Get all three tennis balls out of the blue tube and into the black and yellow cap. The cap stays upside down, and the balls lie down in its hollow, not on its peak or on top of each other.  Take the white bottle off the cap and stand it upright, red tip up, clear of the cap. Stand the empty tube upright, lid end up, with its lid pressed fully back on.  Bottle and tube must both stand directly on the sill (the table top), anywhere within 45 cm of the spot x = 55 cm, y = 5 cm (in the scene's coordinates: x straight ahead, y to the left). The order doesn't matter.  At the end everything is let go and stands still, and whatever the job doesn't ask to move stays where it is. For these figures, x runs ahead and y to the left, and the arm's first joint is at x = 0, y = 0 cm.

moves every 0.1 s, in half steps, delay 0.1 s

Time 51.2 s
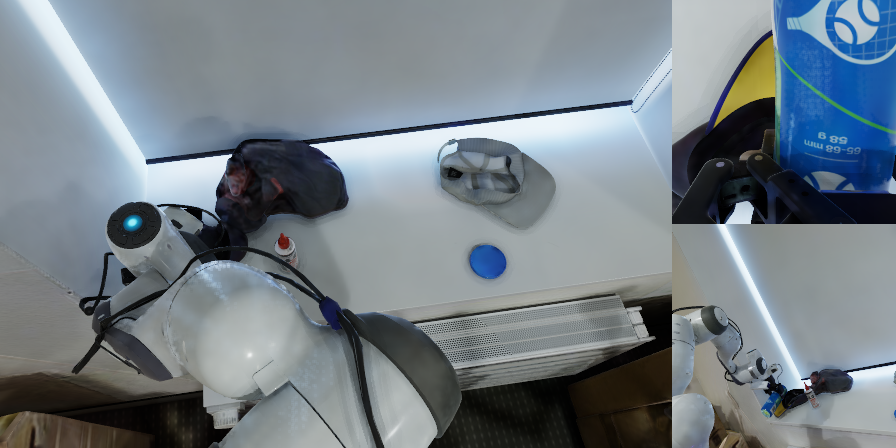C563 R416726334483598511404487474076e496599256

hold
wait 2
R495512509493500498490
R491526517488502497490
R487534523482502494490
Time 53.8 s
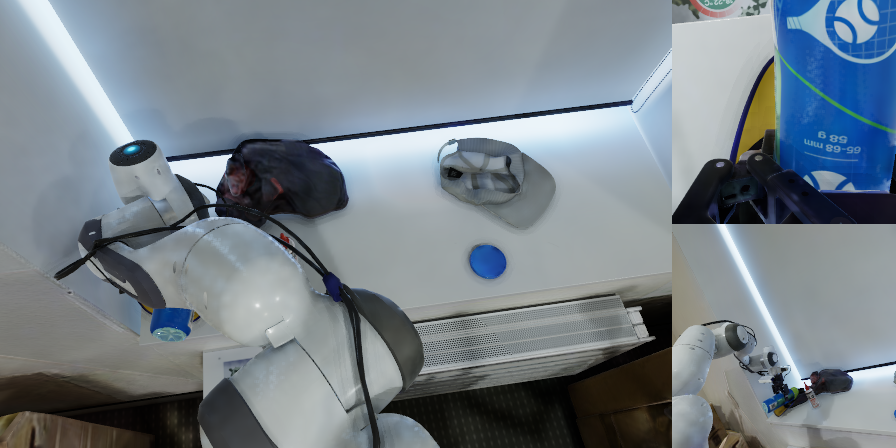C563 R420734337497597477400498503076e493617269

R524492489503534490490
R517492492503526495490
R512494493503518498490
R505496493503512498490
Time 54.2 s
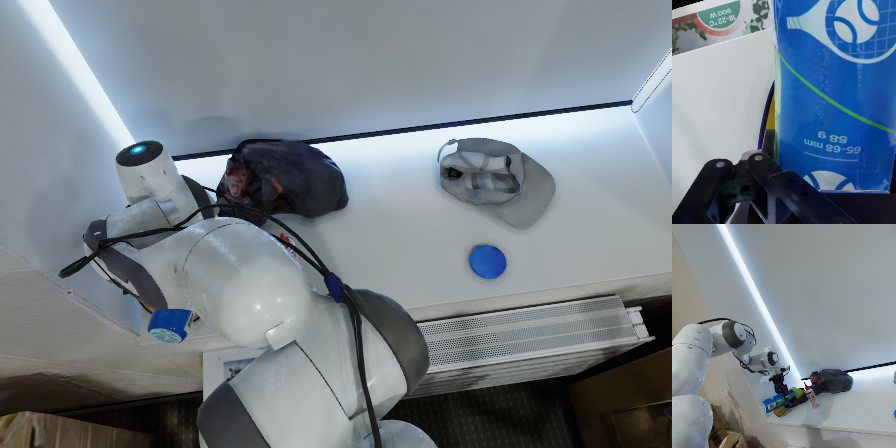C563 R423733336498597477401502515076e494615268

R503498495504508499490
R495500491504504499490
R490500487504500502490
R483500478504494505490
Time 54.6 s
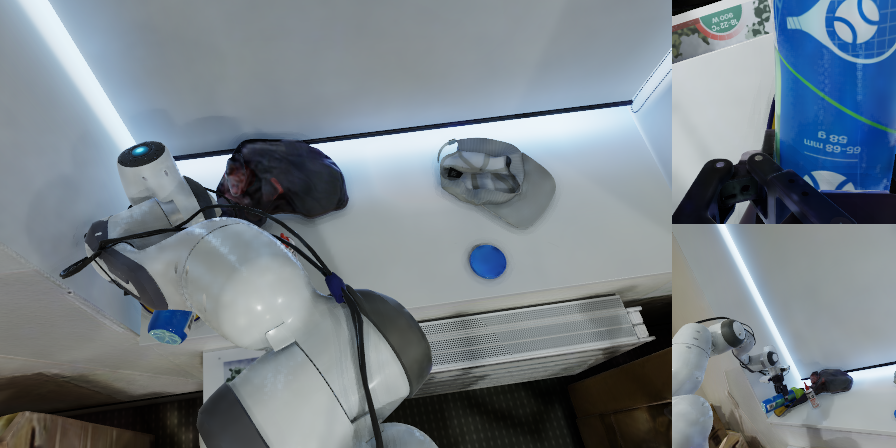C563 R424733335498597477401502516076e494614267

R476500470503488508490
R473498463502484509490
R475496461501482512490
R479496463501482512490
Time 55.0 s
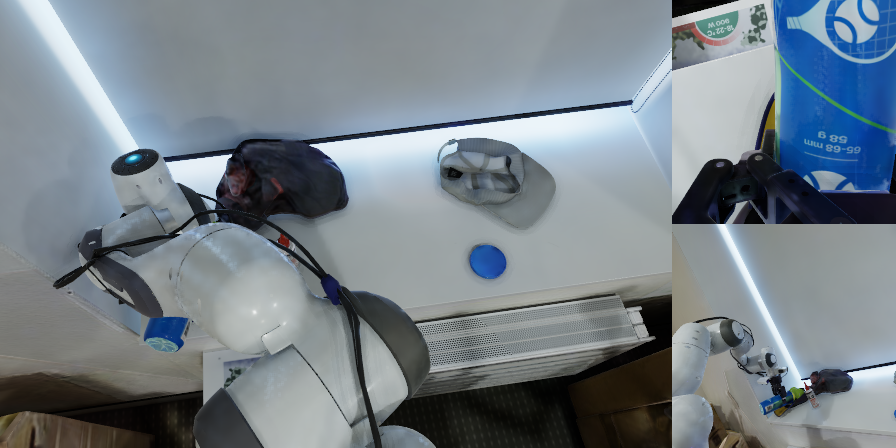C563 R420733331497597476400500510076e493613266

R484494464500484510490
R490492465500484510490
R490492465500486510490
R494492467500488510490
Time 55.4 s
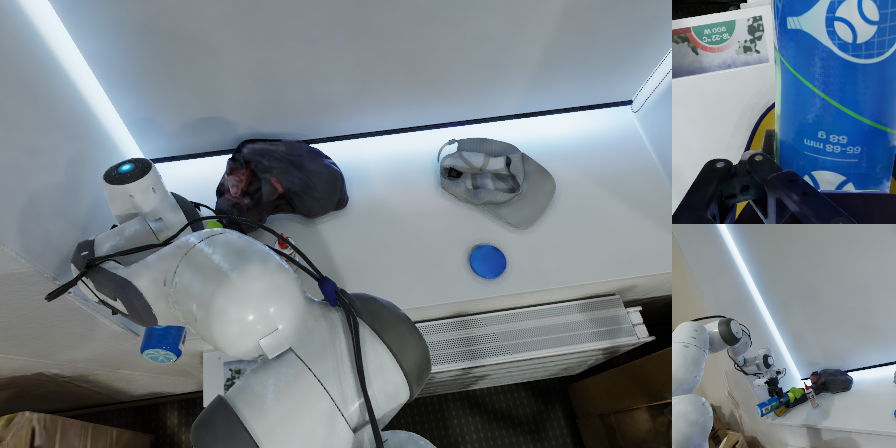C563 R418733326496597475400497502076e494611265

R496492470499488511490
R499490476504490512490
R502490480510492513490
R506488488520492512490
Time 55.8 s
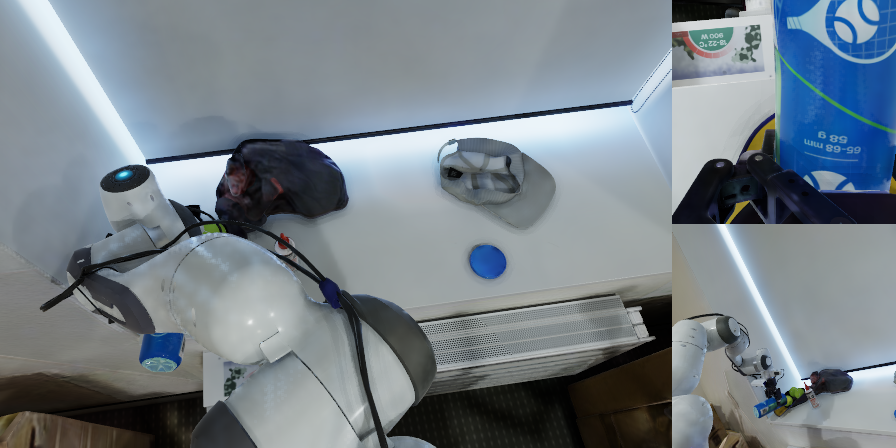C563 R417732323494597476400493496076e495608263

R510484490530492512490
R517476492540490509490
R523470494547488508490
R529454492549484507490
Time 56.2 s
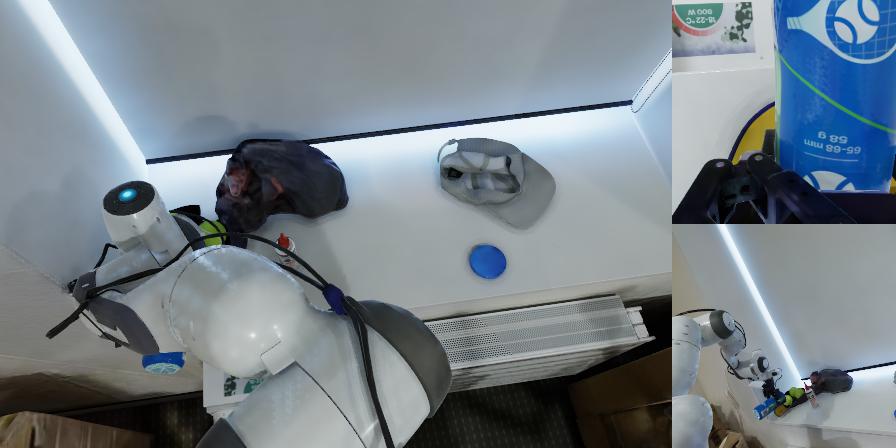C563 R416730324488599491401487490076e497601259

R538440493549482507490
R548420493546480510490
R557406491543476509490
R548426490531482506490
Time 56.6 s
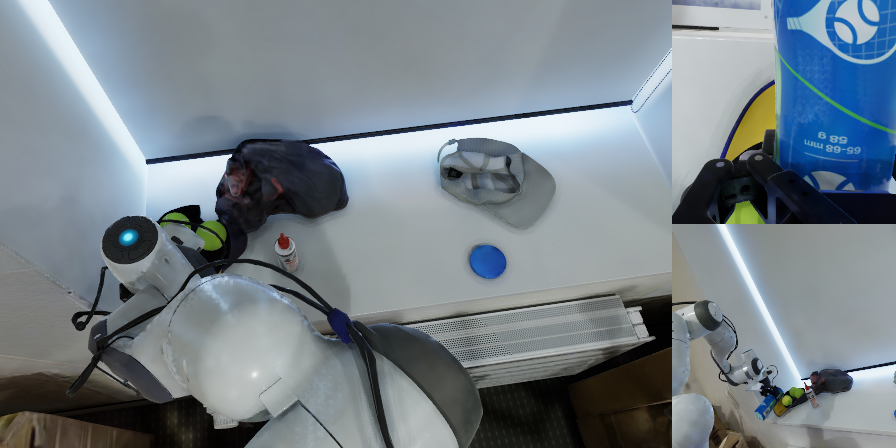C563 R419721324483598512404486477076e500592251

R539450487518488504490
R523474490510492503490
R512490496507494502490
R508498501506496501490
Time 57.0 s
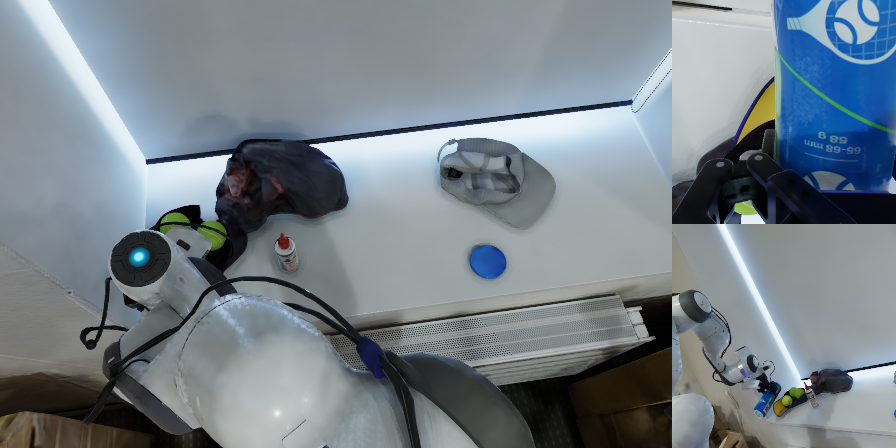C563 R423715322481597517405486473076e504587245

R505500503506496501490
R505498503
R501496502
R499496498
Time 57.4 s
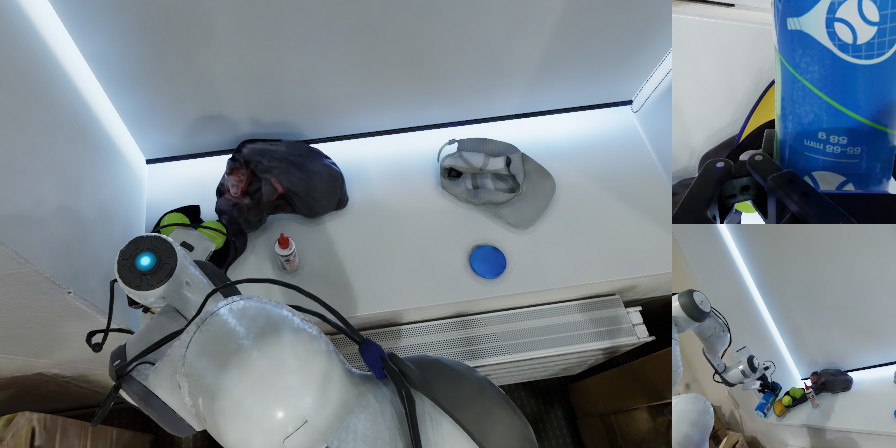C563 R424716323481596519405487471076e504586245

R499496498
hold
hold
hold
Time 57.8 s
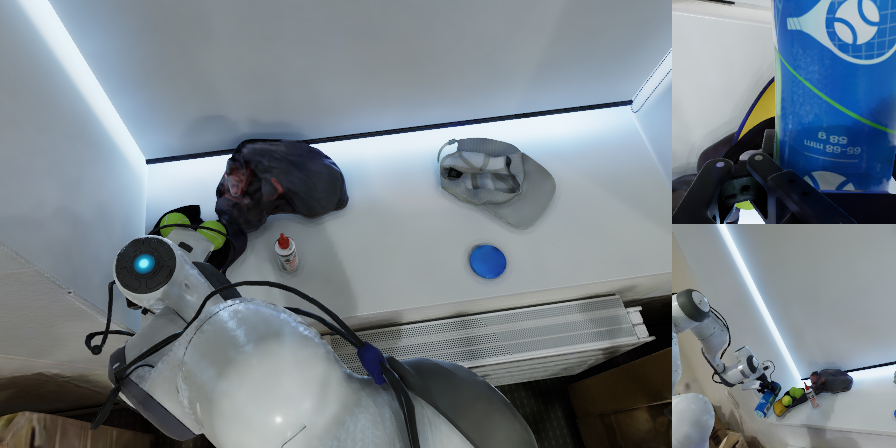C563 R424715323481596519405487471076e505586244

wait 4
R514490502502490503490
R528480503502482506490
R556462507506464511490
R577448508507454515490
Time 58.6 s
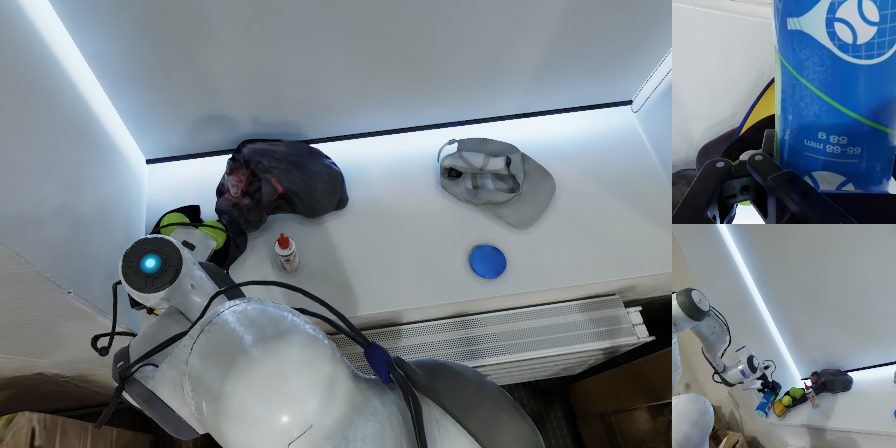C563 R427714323477596519408486462076e508585244

R568454505507464512490
R572450504509462511490
R550460496507468509490
R552456495509462511490
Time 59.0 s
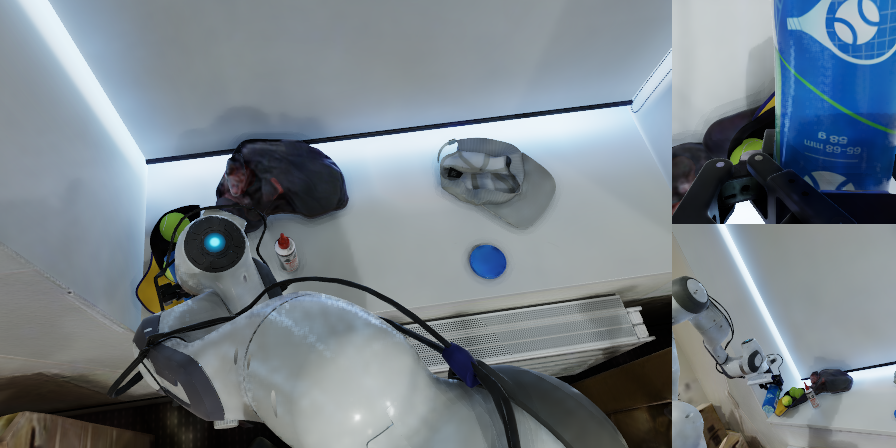C563 R437707325468593517419482444076e517581242

R546462497507468509490
R558456500509462511490
R549462497505468509490
R561452500506460511490
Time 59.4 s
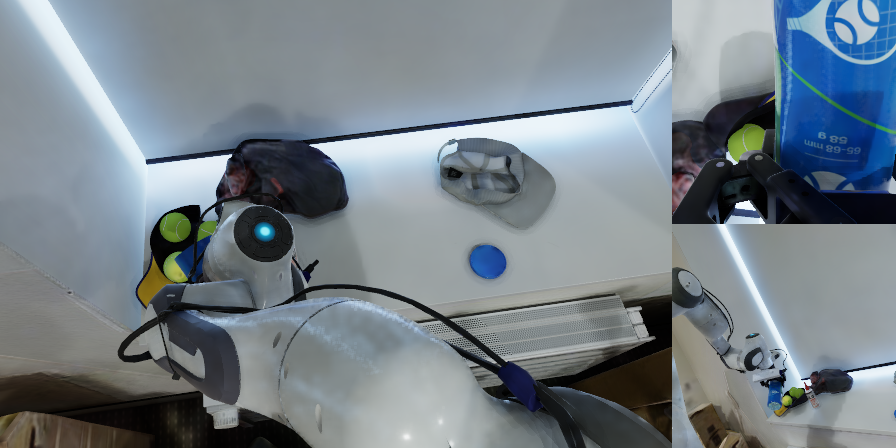C563 R445702326461591515431482430076e523578238

R544458498505468509490
R561448503508460514490
R575438505512450519490
R600434513515442526490
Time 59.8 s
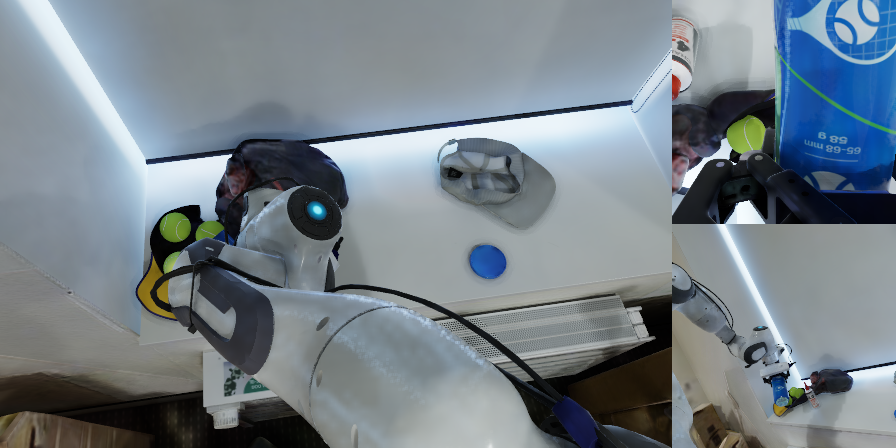C563 R455697326454588509448481417076e526576233

R615430524519440534490
R627438538523446543490
R631446550525452551490
R634466563527462560490
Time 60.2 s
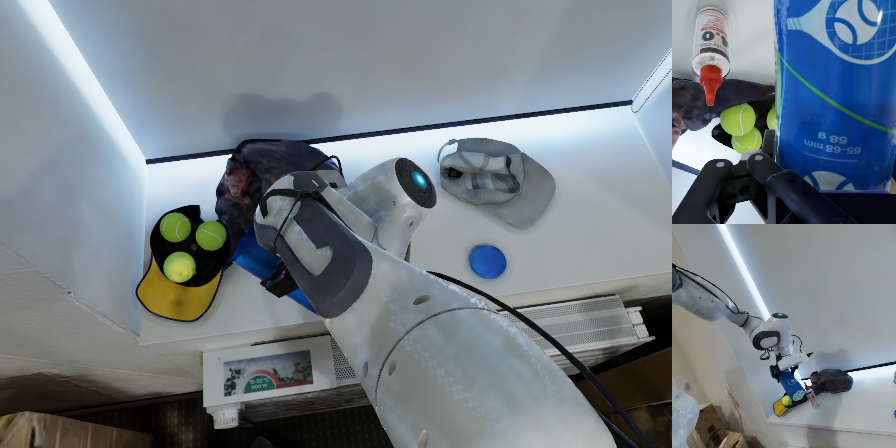C563 R476690329440580501476483404076e531575231

R632482574526470566490
R626504586525482574490
R625518597525492580490e662592635
R623530607523500584490e676622639
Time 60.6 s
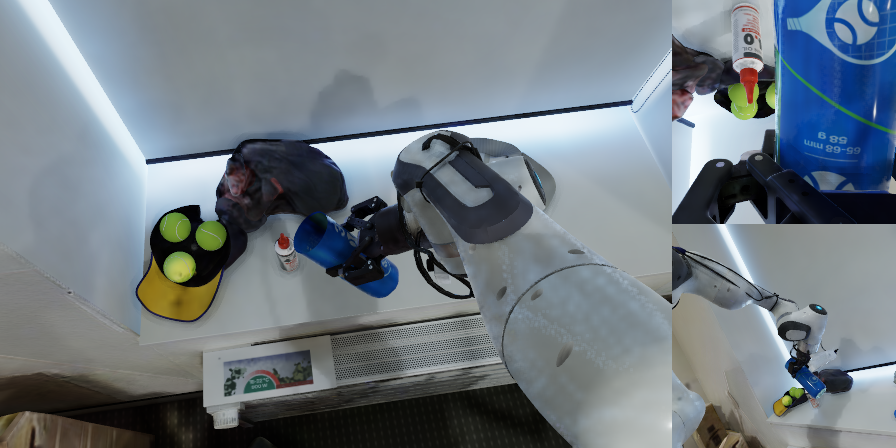C563 R499690335420560500492490401076e546580240

R625538613521504585490
R625544613520506584490
R627546616522508582490
R611560606520508571490
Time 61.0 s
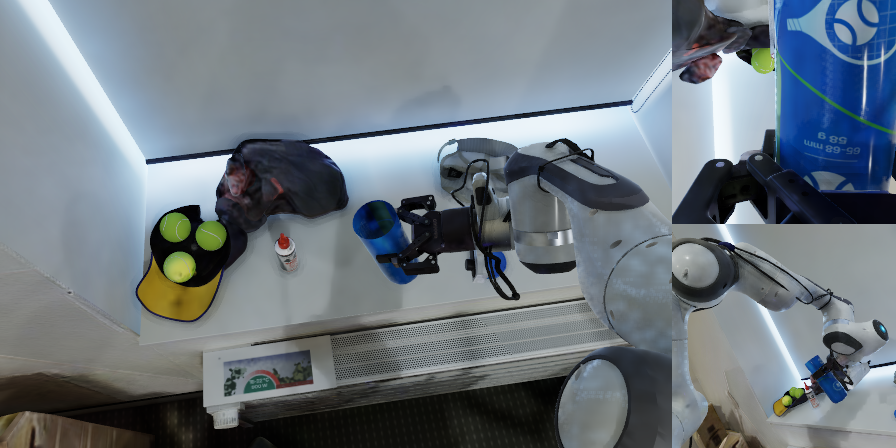C563 R518698346404527506493495400076e568598255

R594574594517508560490
R560572570513504543490
R532564551511502527490
R516540536510500515490
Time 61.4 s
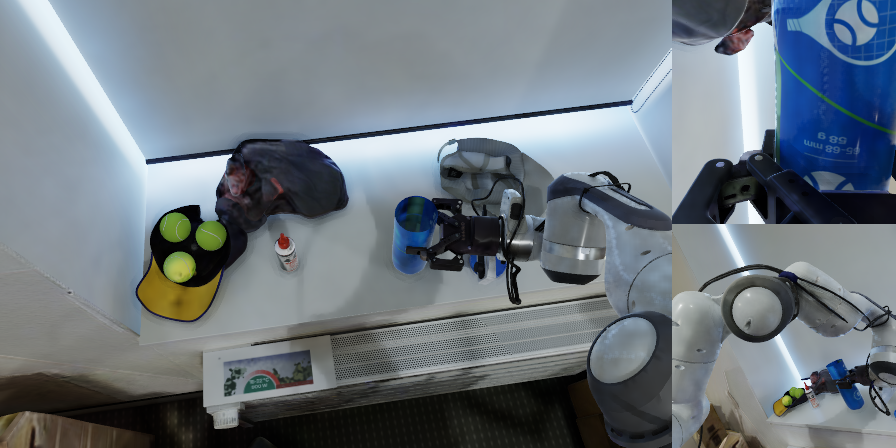C563 R529710354401504511489497401076e582620264

R509516528509498508490
R506502523509498505490
R505504522507498502490
R504506518505498503490
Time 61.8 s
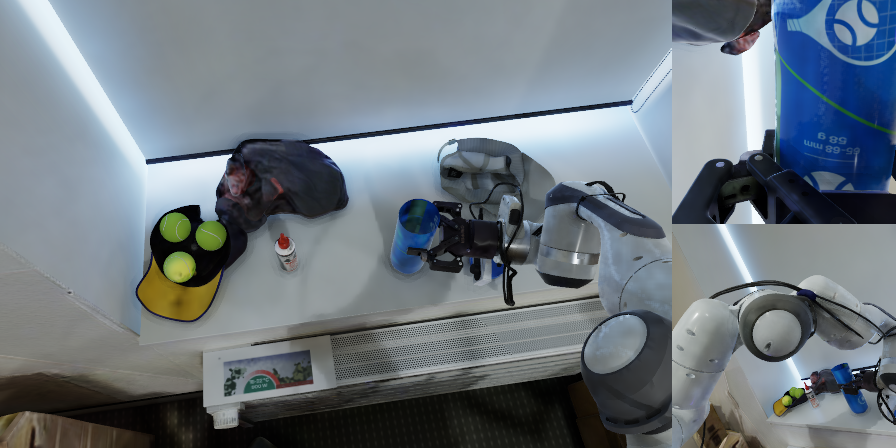C563 R530713355401502511489498401076e584627266

R504508518505498503490
R504508515505500503490
R504508515505500503490
R504508515
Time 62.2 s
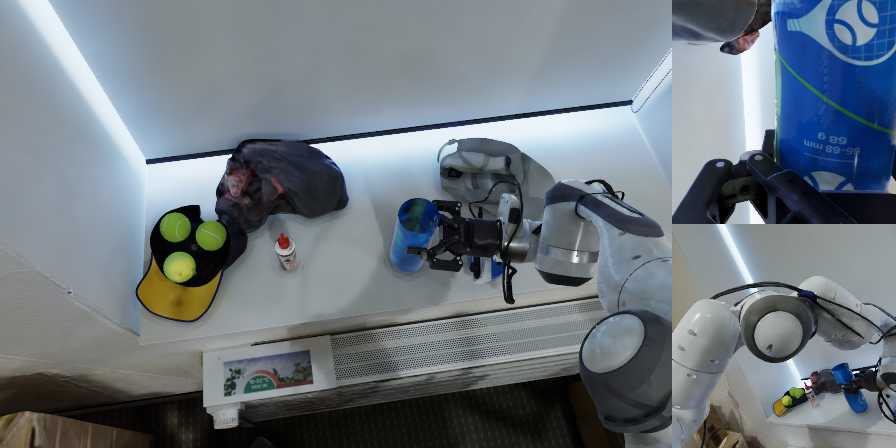C563 R530713356401502510490499401076e584628266

R504508515
R504508515
R503508513
R503508510
R502506509
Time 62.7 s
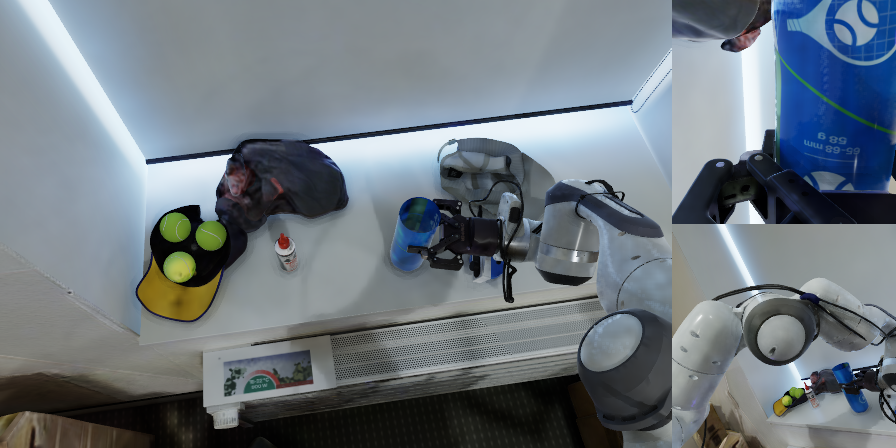C563 R530713356401500510490500401076e584629266

R501506507
R501506504
R501508504
R500508503
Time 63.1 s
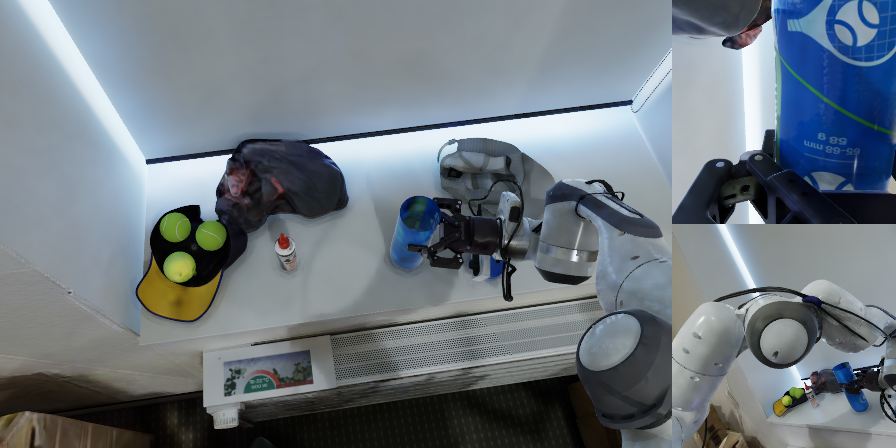C563 R530713357400499510490500400076e585630267

R500508503
R500508503
R501508502500500497514
R501508502500500497511
R501508502500500497511
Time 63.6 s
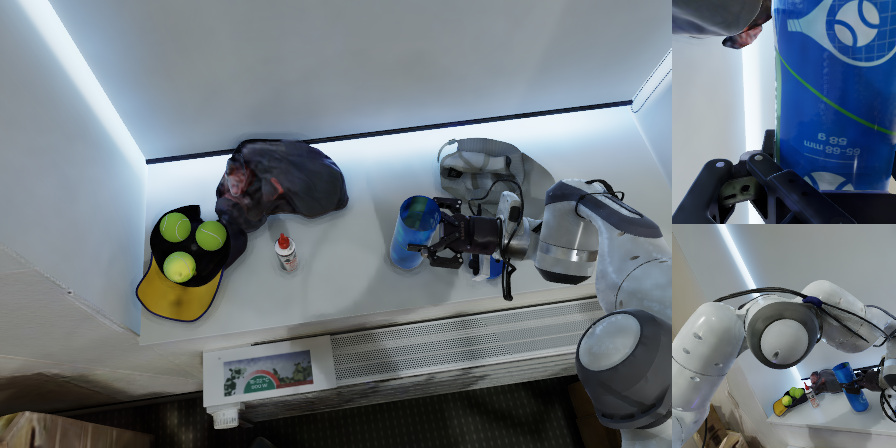C563 R530713357400500510490501400080e585631267

R501504502499500498507
R524496499
R548490496
R579486491
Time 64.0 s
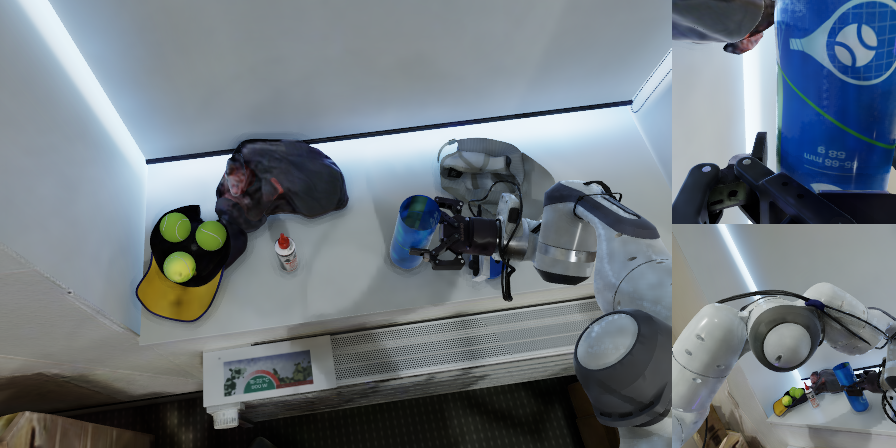C563 R532715358401501510490501401087e585632267

R601480486497500500500
R606484486493502488500
R601492486489504473500
R577496488485504458500
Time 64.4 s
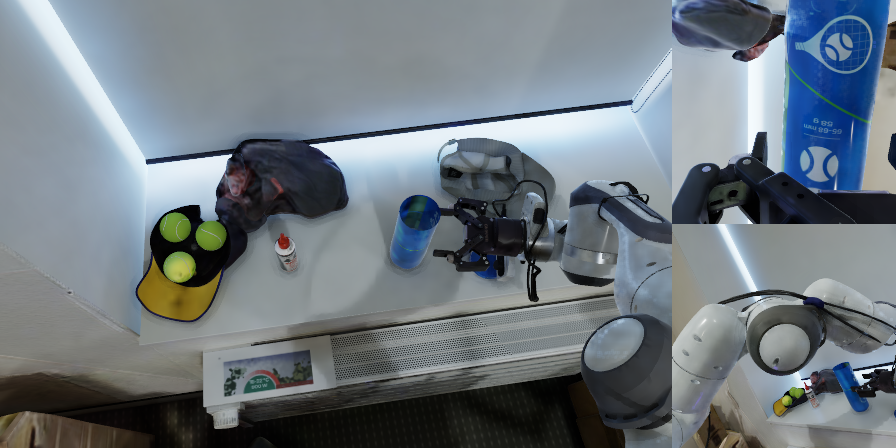C563 R547717357401508512489503401087e587631265

R557498491481504446500
R539496492480506439500
R529498488479506435500
R525500480478508433500
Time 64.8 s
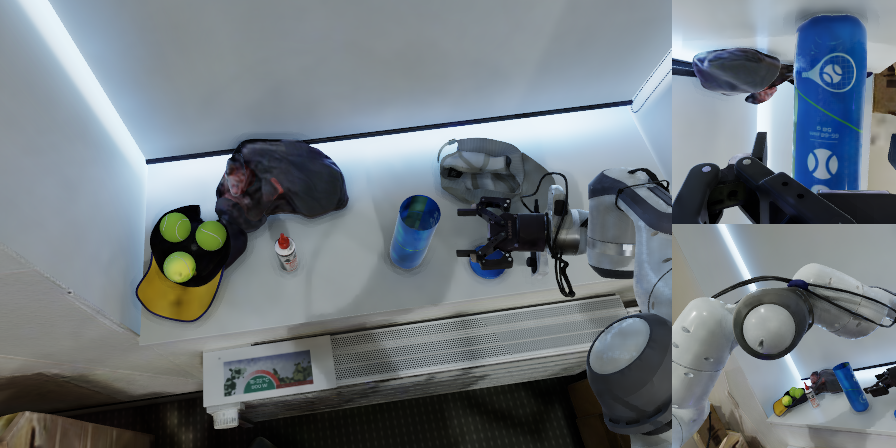C563 R556721359407535513487502401087e583623264

R526504475478508433500
R528508471479510435500
R528514468479512435500
R524520466479512435500
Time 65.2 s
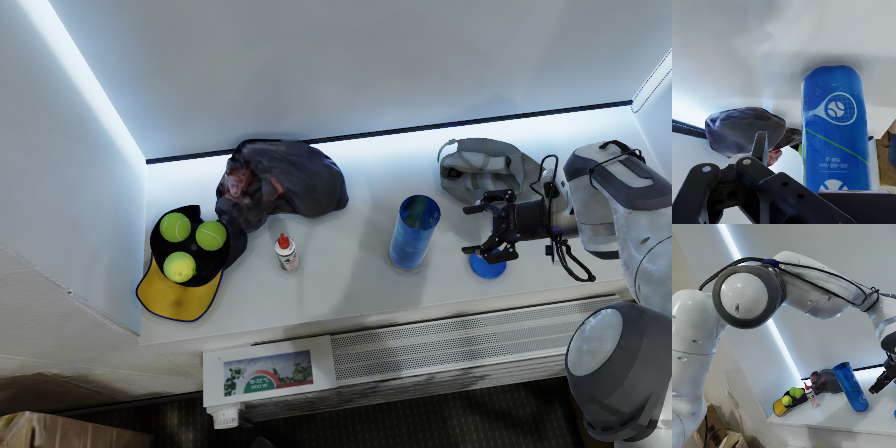C563 R561724360425565511485500401087e573611264

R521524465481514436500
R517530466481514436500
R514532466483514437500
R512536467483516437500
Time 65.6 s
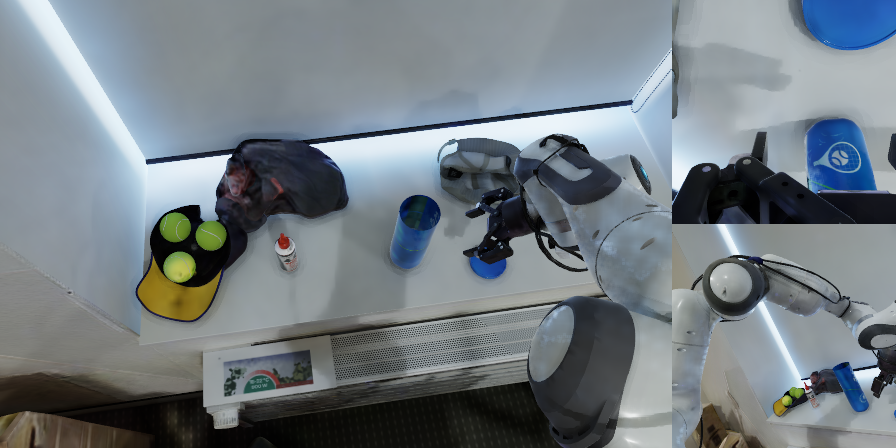C563 R564731360451587508483499402087e562604266

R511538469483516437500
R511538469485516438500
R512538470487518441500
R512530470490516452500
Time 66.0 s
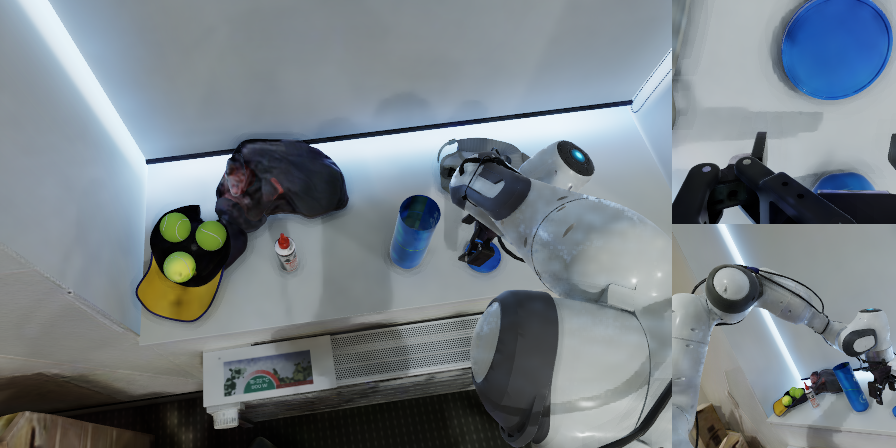C563 R565739360483598503480499402087e550602269

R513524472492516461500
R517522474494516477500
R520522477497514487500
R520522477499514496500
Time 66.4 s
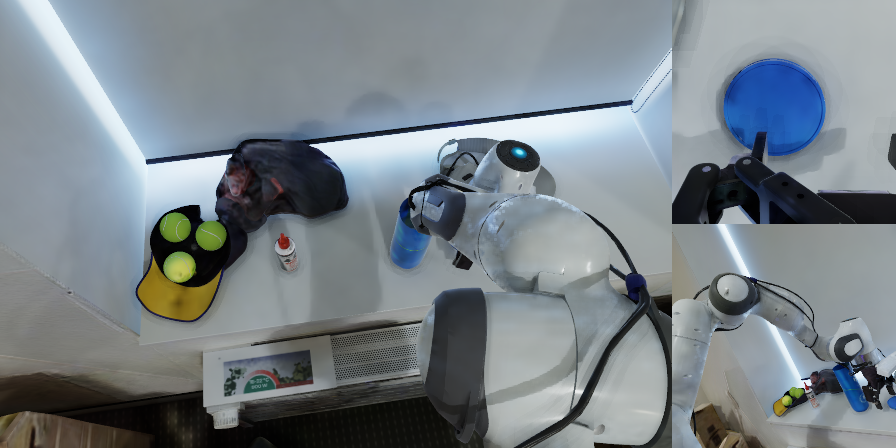C563 R564743360499600500479500402087e542603271

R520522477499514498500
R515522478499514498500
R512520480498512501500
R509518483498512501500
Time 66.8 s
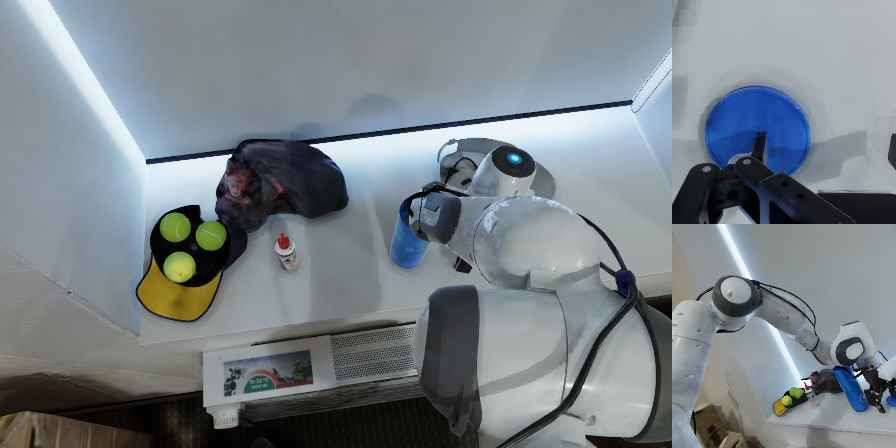C563 R565746359500600500478500402087e542604272

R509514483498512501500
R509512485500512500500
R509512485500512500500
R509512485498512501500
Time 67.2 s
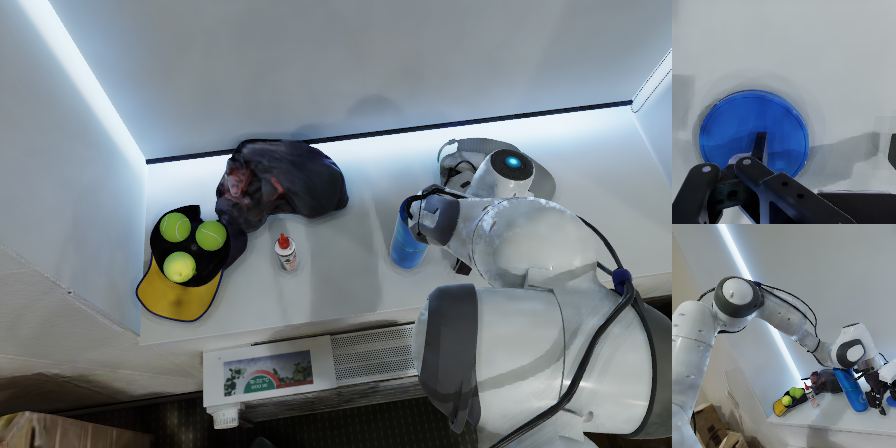C563 R565747359501600500478501402087e542605273

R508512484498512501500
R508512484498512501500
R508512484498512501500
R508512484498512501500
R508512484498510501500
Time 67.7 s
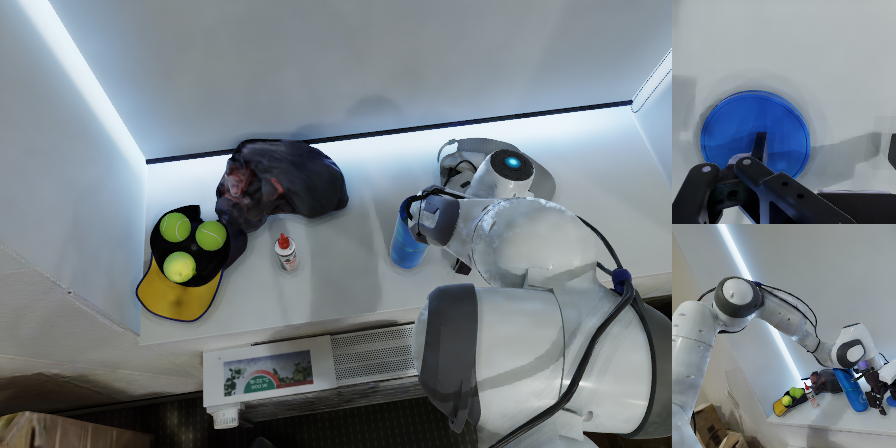C563 R565747359501600501476501403087e542605273

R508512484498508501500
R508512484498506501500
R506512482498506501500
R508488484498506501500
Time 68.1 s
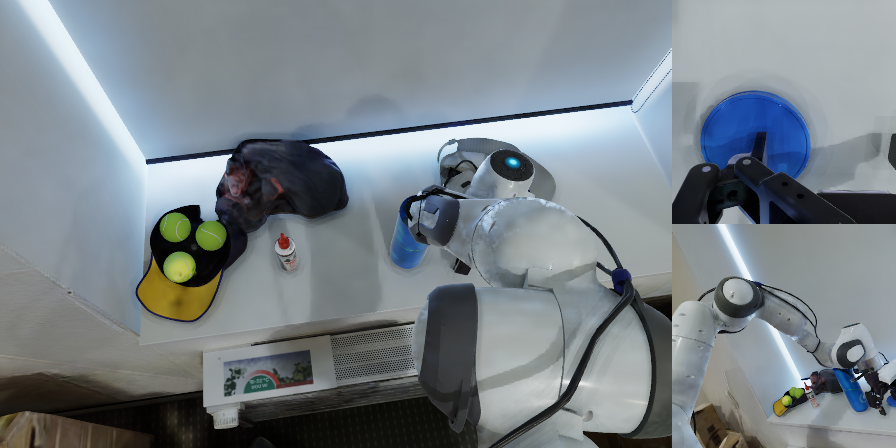C563 R566747359501600501475501403087e542605273

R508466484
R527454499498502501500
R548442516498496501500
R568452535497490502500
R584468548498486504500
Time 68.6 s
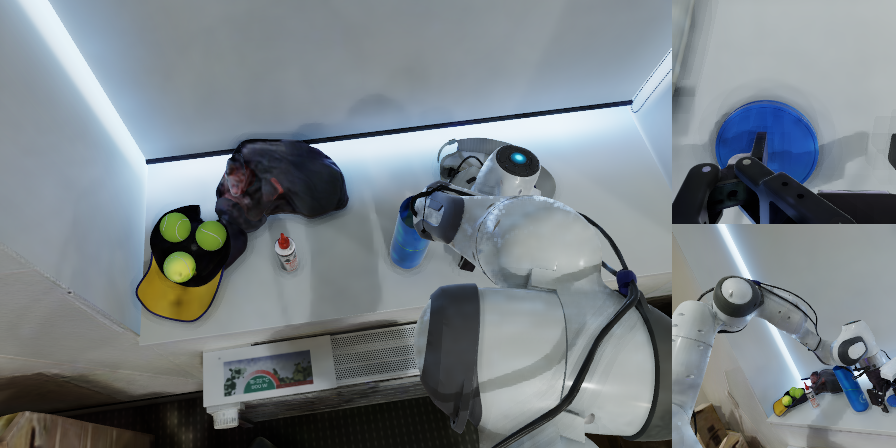C563 R570743362502600501476502403087e543606273

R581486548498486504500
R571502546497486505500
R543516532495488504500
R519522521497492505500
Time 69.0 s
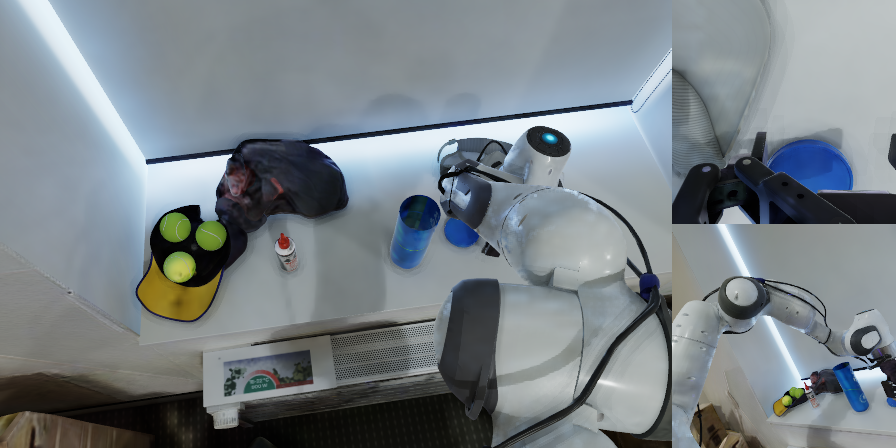C563 R582742368502600501481501402087e548609275

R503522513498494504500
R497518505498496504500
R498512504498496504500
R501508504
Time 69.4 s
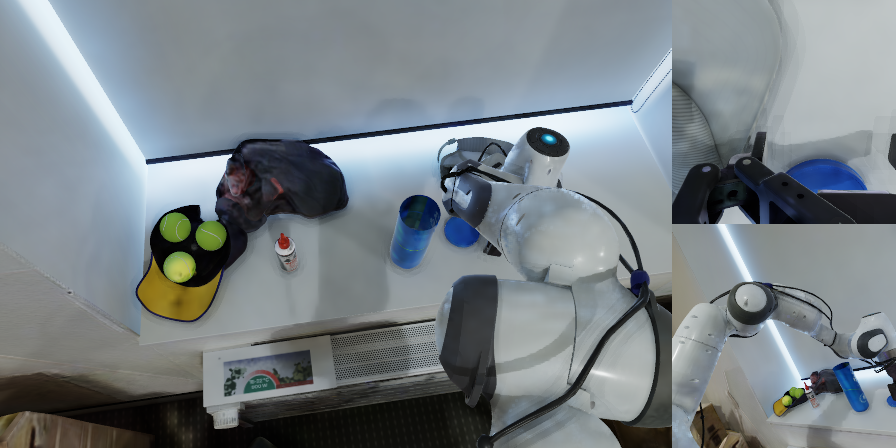C563 R582747368502600500482500402087e549614277

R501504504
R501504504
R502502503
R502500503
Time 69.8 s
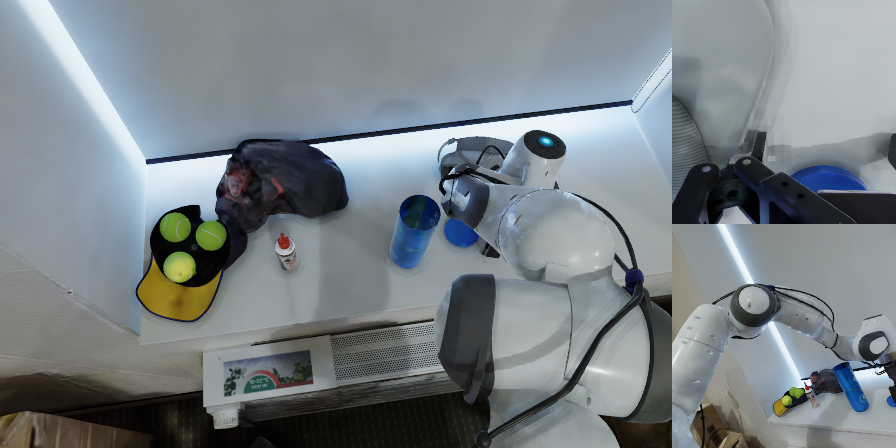C563 R582749368502600499482499402087e549615278

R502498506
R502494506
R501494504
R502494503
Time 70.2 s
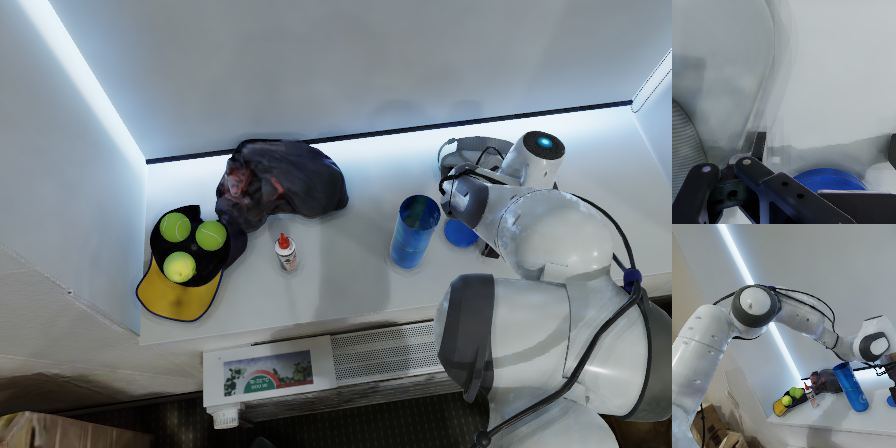C563 R582750369502600499482499402087e549616278

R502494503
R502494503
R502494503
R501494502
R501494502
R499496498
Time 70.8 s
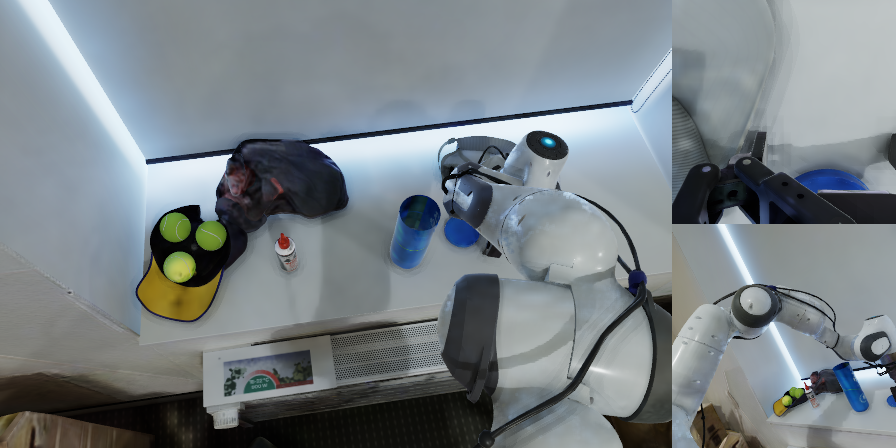C563 R583749369501600500483500401087e550616278

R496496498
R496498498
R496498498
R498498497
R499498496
